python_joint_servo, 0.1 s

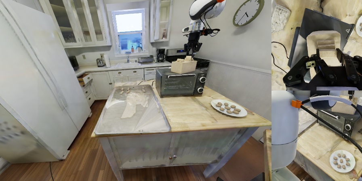R joints -36 24 9 -78 -5 102 -95, 600 -330 326, 0 0 -100, -94 35 0, 48. Camera 298 483 428, 71 -53 -47, -63 -78 -7
arm.servo_j([-0.622, 0.427, 0.156, -1.355, -0.086, 1.785, -1.658])
arm.gripper.move(0.048)

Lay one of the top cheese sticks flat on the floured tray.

arm.gripper.move(0.009)
